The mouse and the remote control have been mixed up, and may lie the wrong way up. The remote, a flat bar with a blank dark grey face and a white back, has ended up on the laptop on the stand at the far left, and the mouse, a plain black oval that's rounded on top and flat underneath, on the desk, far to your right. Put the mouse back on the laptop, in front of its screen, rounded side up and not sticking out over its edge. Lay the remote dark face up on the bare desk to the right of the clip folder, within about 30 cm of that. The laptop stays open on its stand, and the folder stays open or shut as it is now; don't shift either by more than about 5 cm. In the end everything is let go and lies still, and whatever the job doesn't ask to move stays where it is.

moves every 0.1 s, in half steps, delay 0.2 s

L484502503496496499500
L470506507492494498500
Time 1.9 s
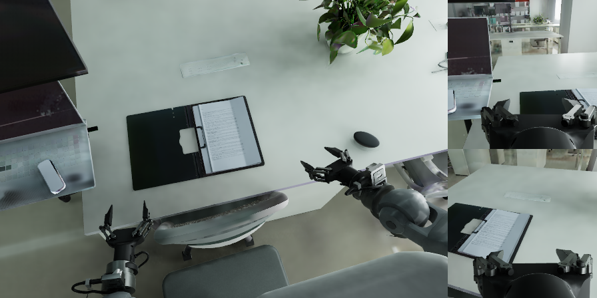C565 R565716344458558570586501551090e650633228 L432715308487527595599499514090e453695150

L435508519485486495500e463526541
L408514524478480491500e450538563
L396510529477478493500
L394512528475478492500
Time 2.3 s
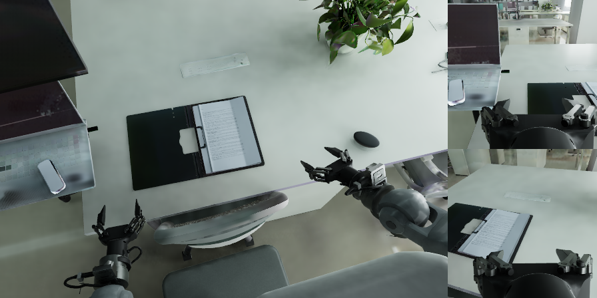C565 R565716344458558570586501551090e650633228 L421719311480539590597497523090e445698157

L395514531475478492500e287454565
L392520528472480495500e283428570
L393526526472480495491e332428582
L392524528472478495491
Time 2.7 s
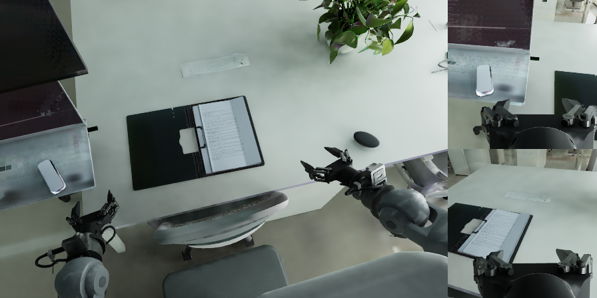C565 R565716344458558570586501551090e650633228 L401723316471556577592494539090e420696171

L396526527473478493486
L394524528475480494490e414436588
L406522522478482495489e432440572
L420520518482484496493
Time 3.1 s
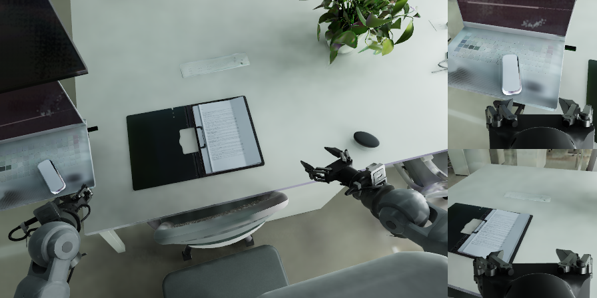C565 R565716344458558570586501551090e650633228 L381728321465572560585498553075e397685187

L450514511489490496494
L465508505492492499500e476470528
L482504503e481474513
L491500501
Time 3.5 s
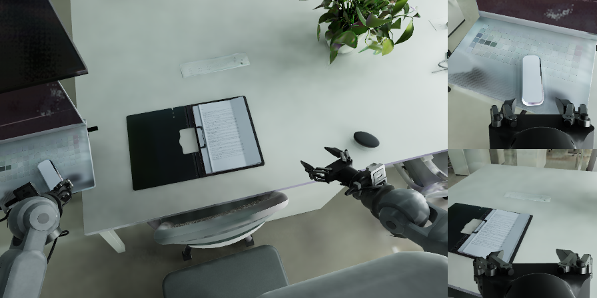C565 R565716344458558570586501551090e650633228 L370731324462578550580501560067e389678197

hold
hold
hold
hold
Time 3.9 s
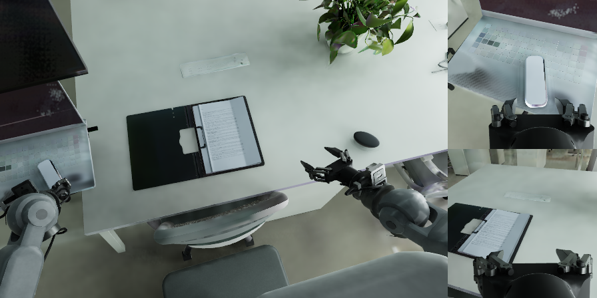C565 R565716344458558570586501551090e650633228 L369731324461578549580502560067e387675199

L489514513499500497500
L481528525
L487522519e487482521
L491522514e482474517
L486520517
L489526515
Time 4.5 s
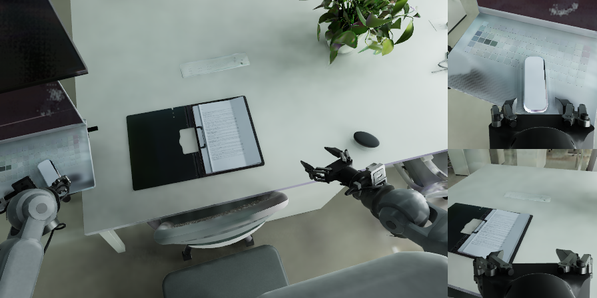C565 R565716344458558570586501551090e650633228 L366735328462578549580501560067e387674202

L496516511e489480515
L495512509e483470513
L491510508
L496514507
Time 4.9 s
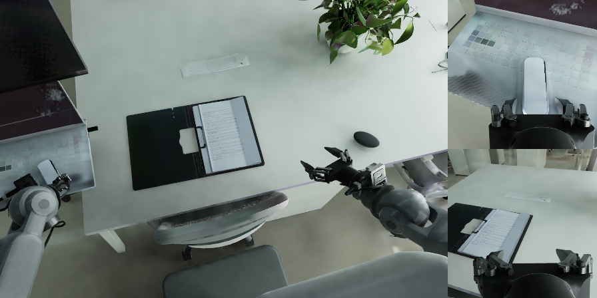C565 R565716344458558570586501551090e650633228 L364738330462578549580501560067e385672205

L497514510
L497514510e489478513
L497514510e487472515
L492506504
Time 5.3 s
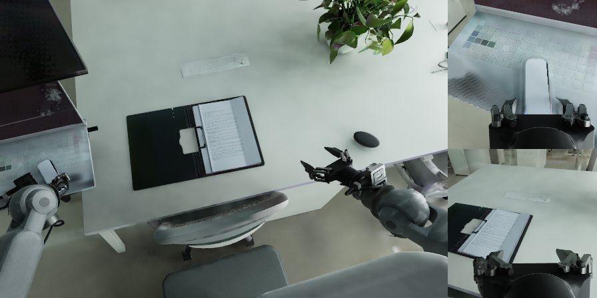C565 R565716344458558570586501551090e650633228 L363741332462579549580500560067e384670207

L499504502498500499460
L502500501501500498460
L502500501500502500460
L502502501500502500460
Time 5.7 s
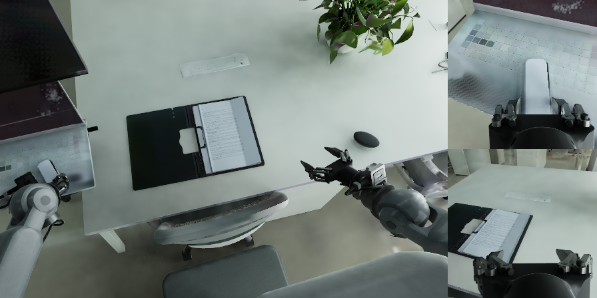C565 R565716344458558570586501551090e650633228 L362742332462579548580501560045e383667208

L502502501500500500460
L502500501500500500460
L503500499
hold
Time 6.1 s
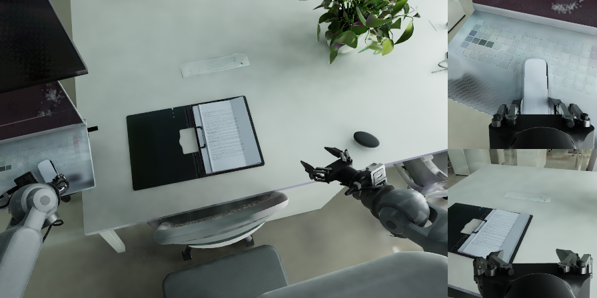C565 R565716344458558570586501551090e651633229 L362742332462579549580501560045e382667208

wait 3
R487498500496500505500 L502490501501500496490
R477496499492500510500 L506478502
R449490500486498523500 L508450502505502491490
R430488500481498532500 L515426505509504486490e477450482
R422486502479498533500 L529414507513504481490e476442475
R419484503479496533500 L550420508514504477490
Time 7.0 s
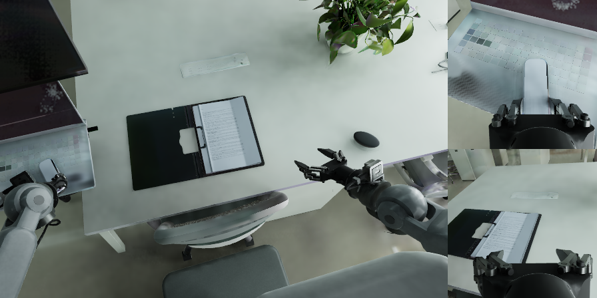C565 R556715344449558564585520549090e650634233 L365735332469580551580493559045e381663206

R419484503478496535500 L582438508516506470490
R421486504479498533500 L597446511519506466490
R422488502479498533500 L609464506518506464490
R418488498479496533500 L612468505519506462490
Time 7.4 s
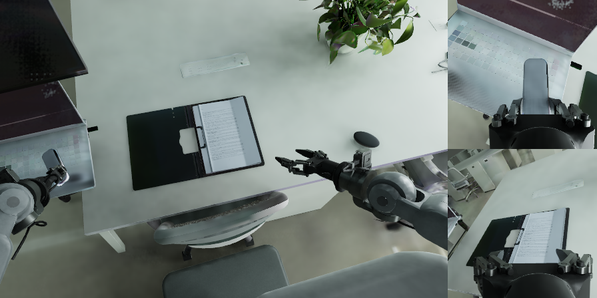C565 R540712343435553554576549544090e650633245 L380721333488579561578470555045e378655200

R420490499477496532500 L612470505519506462490
R420490499477496532500 L612470505518506464490
R421492497479496533493 L614472506519506462490
R420498493477496532493 L614472504519506462490
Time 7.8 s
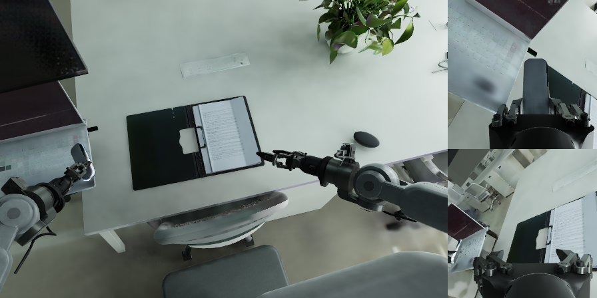C565 R524708344421542545559573535090e646630261 L403715335511570571567442546045e378653195

R420500493475496532492 L613476503519506462490
R420498493477496532495 L614478504519506462490
R418498492477496532493 L618480505519506462490
R417500490477496532495 L619482503519506462490
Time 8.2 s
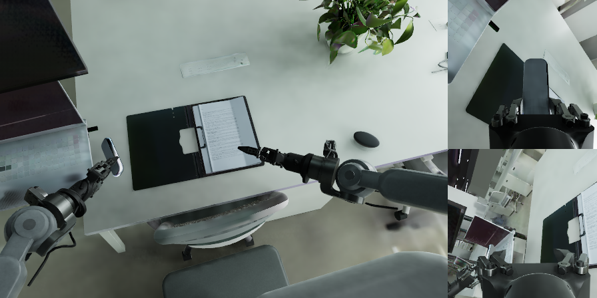C565 R508705344412527539537590521081e638628278 L426710336531553579550420534045e379656193

R416498492477496532492 L619484503518506459490
R416498492477496532494 L620486501518506459490
R429500491481496527494 L617486503518506459490e546588507
R440502491482496523500e462552532 L617488503518506459490e558598509
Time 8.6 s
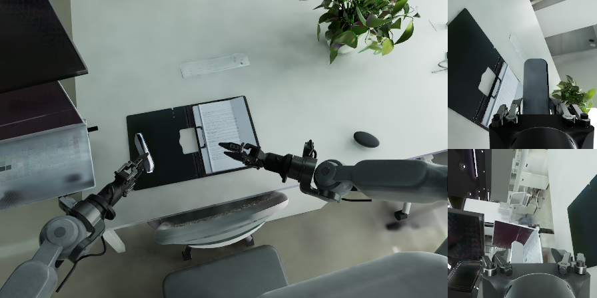C565 R493703343407511535514599506072e628632291 L450705338546530583526405520045e384667194

R460502493489496515500e482546511 L596490504516504465490
R476502496492498510500 L577492504513504473490
R490502499 L547496505508502484490
R494502498 L531500502506502489490
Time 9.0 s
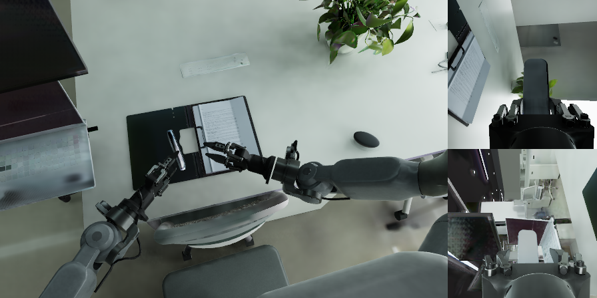C565 R484702342405502532501600498070e623639297 L471702338555508583502400508045e393682196

Re508516490 L512498502
Re508514490 L506502500
R504502501
R504504501
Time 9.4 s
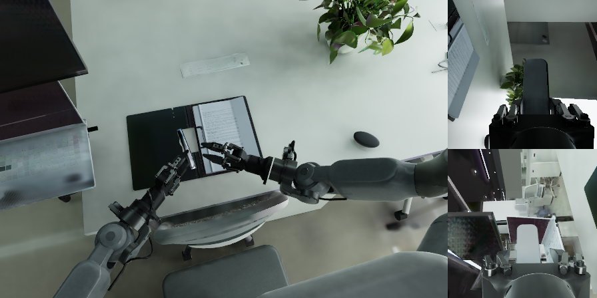C565 R483702342405501532500600497070e622641297 L475702338555504583497400506045e396686197

hold
hold
hold
hold
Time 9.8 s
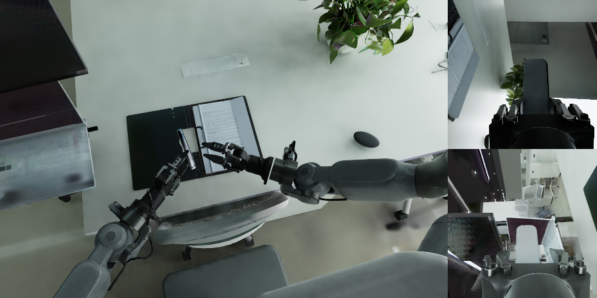C565 R484702342405501532500600497070e623642296 L475702338556503583497400506045e396686197

hold
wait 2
R481498506
R462498513
R467496506
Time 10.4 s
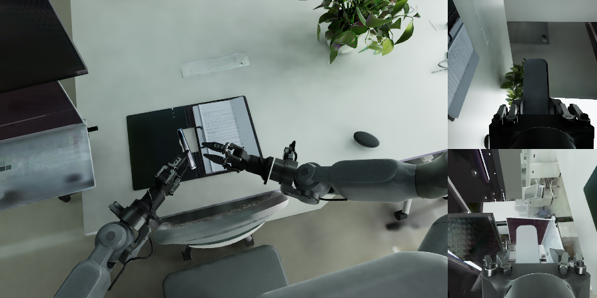C565 R483703343405502532501600497070e622642297 L475702338556503583497400506045e396686197

R469498505502500501494e491528501
R470500509500502500494e492534498
R470498509
R480498502
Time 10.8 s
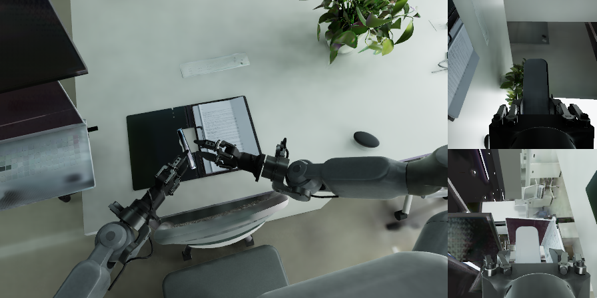C565 R477702345405502533501600497065e619645298 L475702338556503583497400506045e396686197

R482498503
R484500505e498524493
R482498505e499530491
R484500503
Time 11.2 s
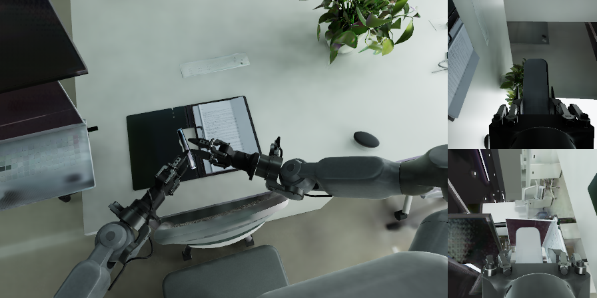C565 R473702346405502533501600497064e618648299 L475702338556503583497400506045e396686197

R484500503
R482498503
R487498502e499522491
R493498502502500501460e503522490
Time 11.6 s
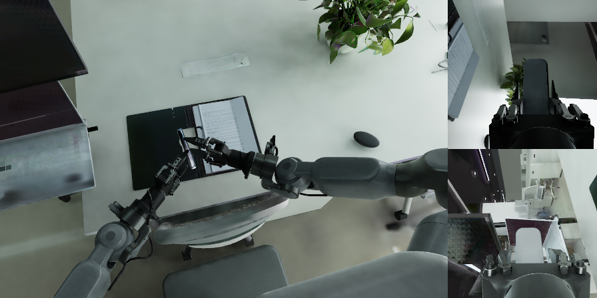C565 R470702347406502533501600497064e617652298 L475702338556503583497400506045e396686197

R498500499500500500460
R502502501500500500460
R500498500500500500460
R500498500500500500460
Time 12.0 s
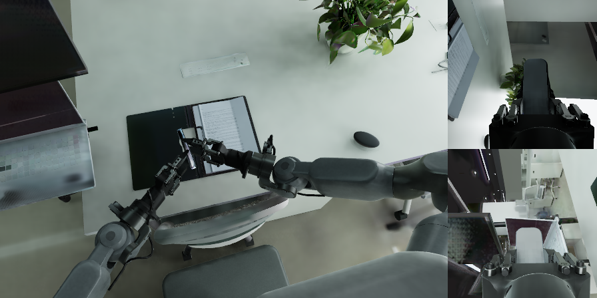C565 R469702347405502533501600498045e617654297 L475702338556503583497400506045e396686197

R500500500500500500460
hold
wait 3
L500500500500500500524
L500500500500500500524
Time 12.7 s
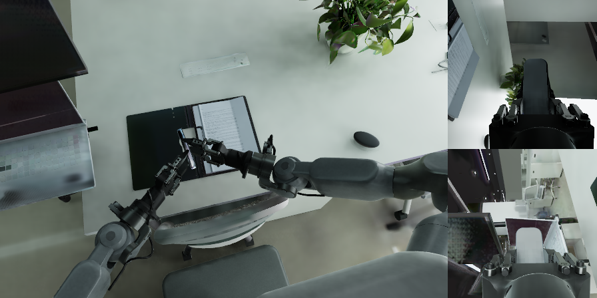C565 R469702347405502533501600497045e617654297 L475702338556503583497400506045e396686197

L500500500500500500521
L500500500500500500507
hold
hold
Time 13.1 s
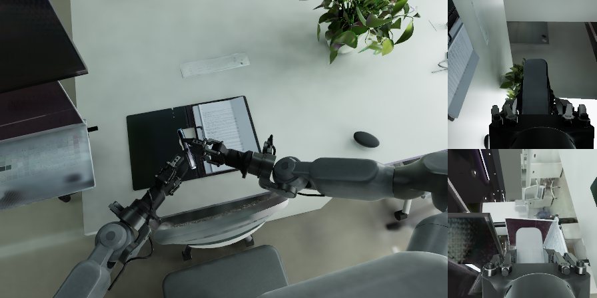C565 R470702347405502533501600497045e617654297 L475702338556503583497400506067e396686197

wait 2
R511498506 L492500491
R523498514 L487500481
R555502533503502499490 L475502460
R577504546504502495490e540488469 L466502444
R593522556509502480490e546478462 L460502436
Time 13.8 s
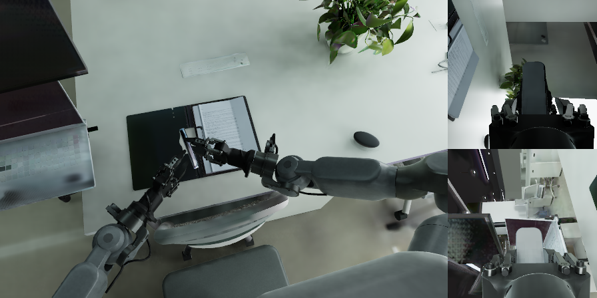C565 R474702348405502532501600497045e620652295 L472702335556503583497400505068e393682194

R599534558513504468490 L462500437
R594540552515504461490 L469502446497500501505
R586540547518502458490 L475502456497500501505
R581540543518500458490 L483500469
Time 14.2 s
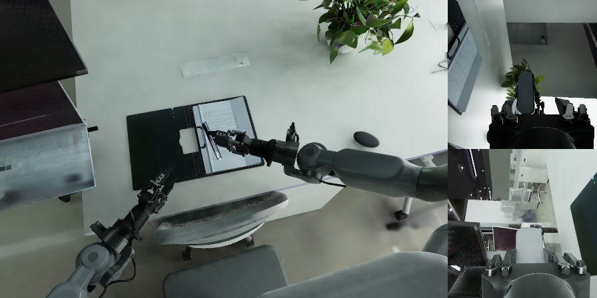C565 R491710358408519533522598505045e627647290 L464701323556503583498400505069e388672186

R579538541518500458490 L487502481
R581540543518502458490 L495502490e502498488
R579542543518502458490 L497502497e504504493
R576544538518500458490
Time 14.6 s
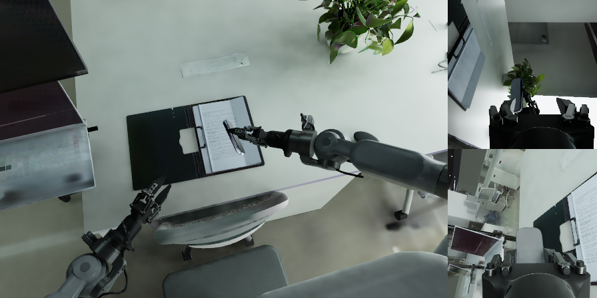C565 R508720366418543537551584516045e631641287 L461701319555504583498400506072e386667182

R574544537518500459490
R576548538516500457490 L503504499
R575550540516500457490 L503504499
R575550540518500458490
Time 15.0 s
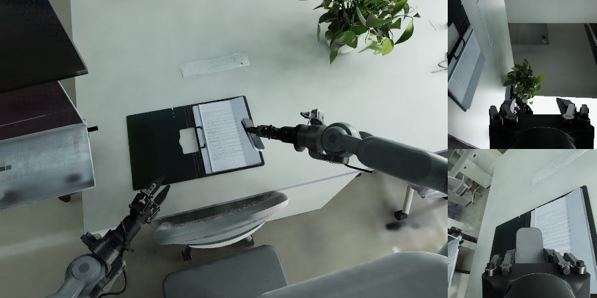C565 R524731373434562543575561526045e632639286 L462701319555504583498400506072e386667182

R572552538516500457490
R572554536516500459490
R570554538518500458490
R572566536516500459490
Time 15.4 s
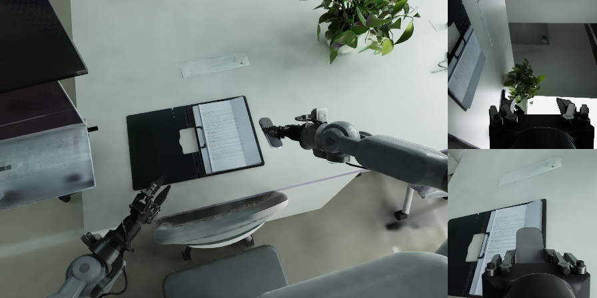C565 R540742381456573552589532531045e631639288 L462701319555504583498400506072e386667182

R567574533512500462490
R559584526509500471490
R546590519506498483490
R532584511501500492490
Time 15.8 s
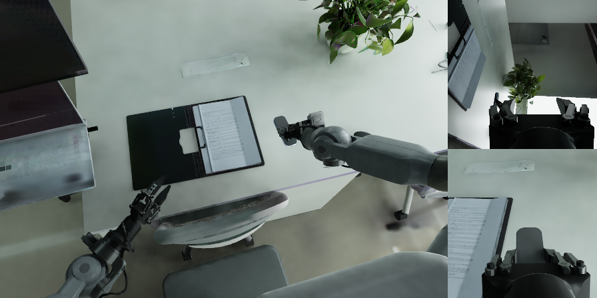C565 R554755389476576560594504533045e626642293 L462701319555504583498400506072e386667182

R525572508
R510548503
R508532501
R500514500
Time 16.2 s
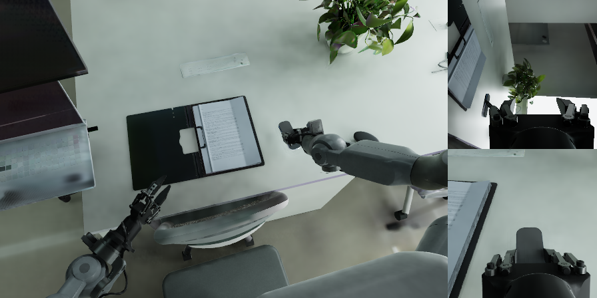C565 R560768391479577561595500532045e622647296 L462701319555504583498400506072e386667182

R500506500
R497500501
hold
hold
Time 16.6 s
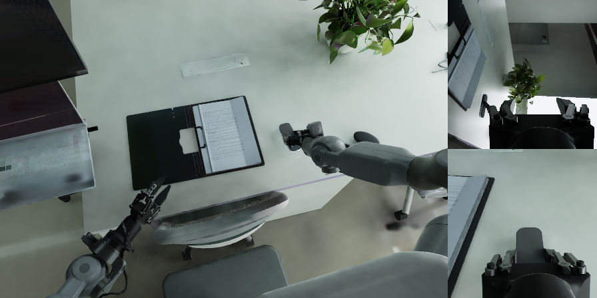C565 R560770391479577560595500533045e621648296 L462701319555504583498400506072e386667182

hold
R498506499
R498512499
R500512500
R500514500
R500514500
R499512497
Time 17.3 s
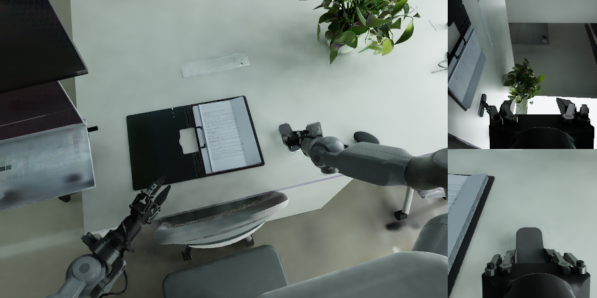C565 R560772391479577561595501533045e620649297 L462701319555504583498400506072e386667182

R499512497
R501514498
R501512498
R501516496
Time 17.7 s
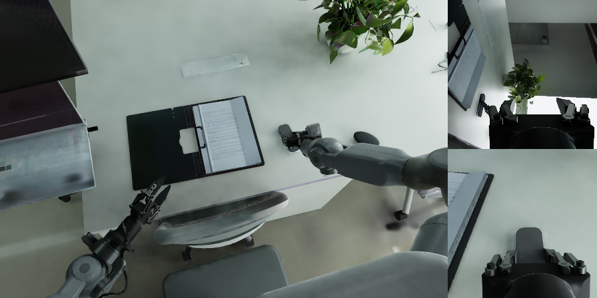C565 R560774391478576561595501533045e619650297 L462701319555504583498400506072e386667182

R500500500
R500500500500500500490
hold
hold
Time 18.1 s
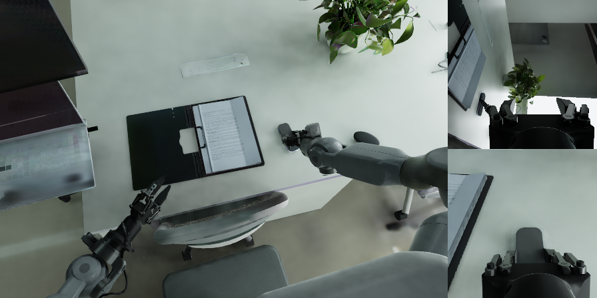C565 R560774392478576561595501533045e619650298 L462701319555504583498400506072e386667182

hold
hold
R501502498500500500520
R501502498500500500520
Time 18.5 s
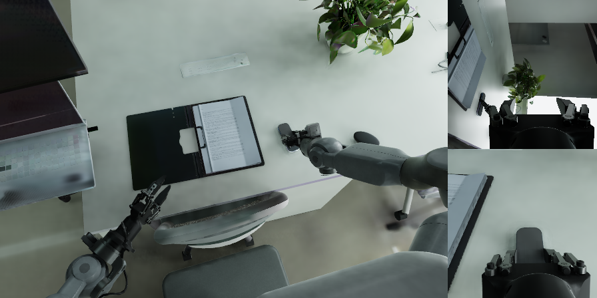C565 R560774392478576561595501532045e619650298 L462701319555504583498400506072e386667182

R501502498500500500517
R501500498500500500506
hold
hold
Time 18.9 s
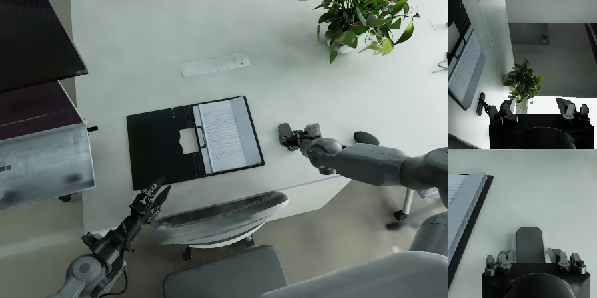C565 R560774392478576562595501532063e619650297 L462701319555504583498400506072e386667182

hold
R503488497
R504478493
R509450484
R514426477500498500500
R547424478496490494500
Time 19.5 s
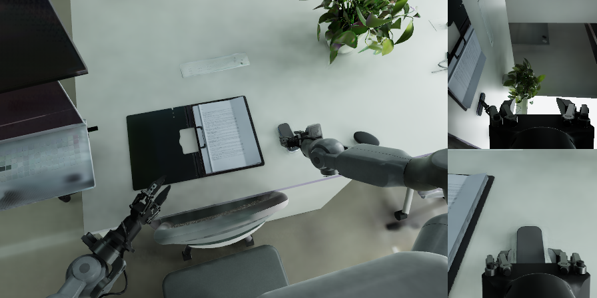C565 R560770389478576561594501533064e622647295 L462701319555504583498400506072e386667182

R582434483493482489500
R614448491492476485500
R626462495489474482500
R635470498489474482500
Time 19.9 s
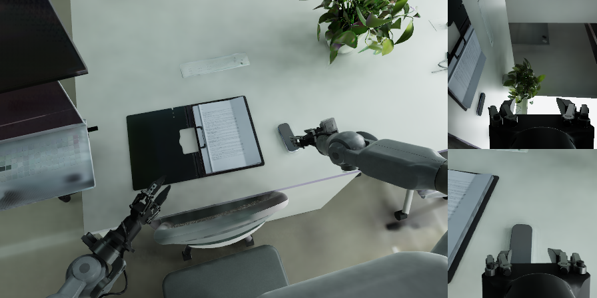C565 R572759383475581553588497547064e631639287 L462701319555504583498400506072e386667182

R635472500489472482500
R635480498490472480500
R633484499490472480500
R632492497487472481507
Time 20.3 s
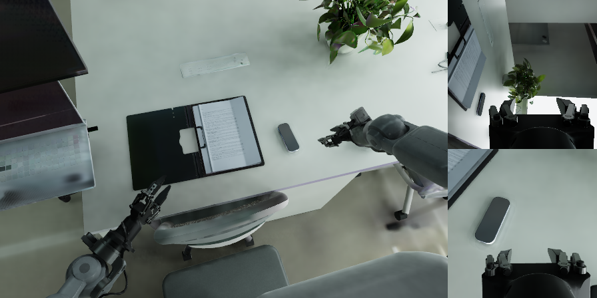C565 R597755381476589539574491566064e637633281 L462701319555504583498400506072e386667182

R631498499489472482507
R629504498490472480509
R626508495488472479506
R604508496489476482506
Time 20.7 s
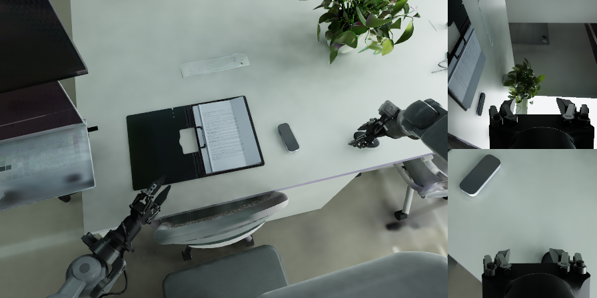C565 R623756378481595526556489582071e636632282 L462701319555504583498400506072e386667182

R587508497490480484500
R556508497492486491500
R537506502496492494500
R516504501
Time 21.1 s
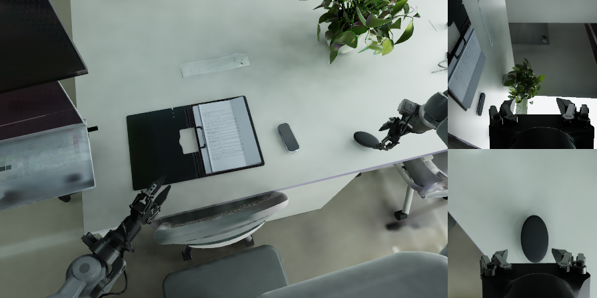C565 R640757376487598517542490590077e632633287 L462701319555504583498400506072e386667182

R504502501
hold
hold
R492516510501502498500
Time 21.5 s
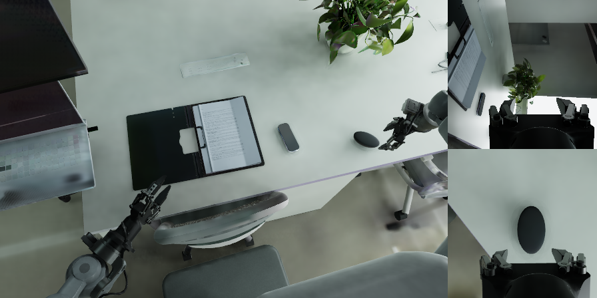C565 R642758377488598516540490591077e630635290 L462701319555504583498400506072e386667182

R487534519501504498500
R487528515
R490526511
R494526513
R492528510500502500500
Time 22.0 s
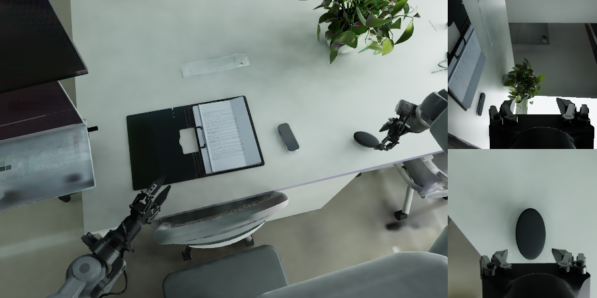C565 R641763379489598516542490590077e627638293 L462701319555504583498400506072e386667182

R496518507
R496514505
R498514508
R496516507
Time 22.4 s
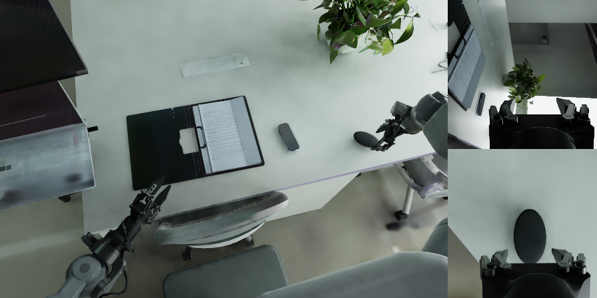C565 R640767380489598516542490590077e624641295 L462701319555504583498400506072e386667182

R496516505
R496514505
R496514505
R494510504
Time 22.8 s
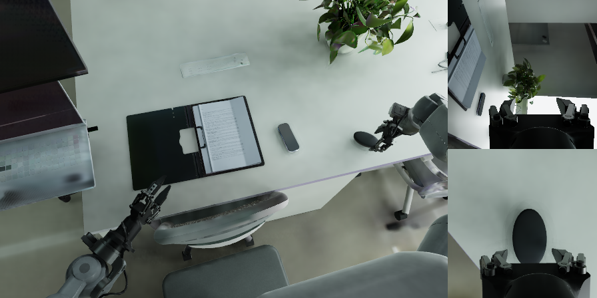C565 R640770381489598516542490590077e622643296 L462701319555504583498400506072e386667182

R497504503502500501460
R497500503502500501460
R497498501500500500460
R499498502500500500460
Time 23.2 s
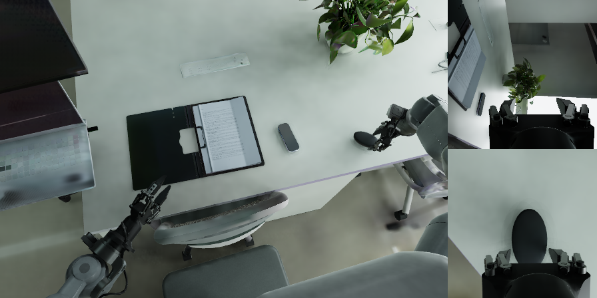C565 R639771381489598517542489590054e621645297 L462701319555504583498400506072e386667182

R499498502500500500460
R499498504500500500460
hold
hold
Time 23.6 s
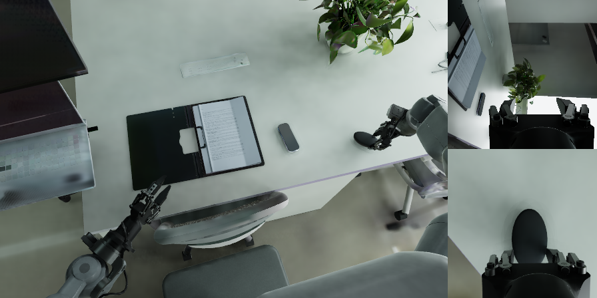C565 R639771381489598516542490590054e621645297 L462701319555504583498400506072e386667182

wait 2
R496488499499502504490 L499500502
R494476498498502506490 L501500504500502500500
R490446499497506510490 L503500511502506501500
R484424497494508513490 L503498518504506501500
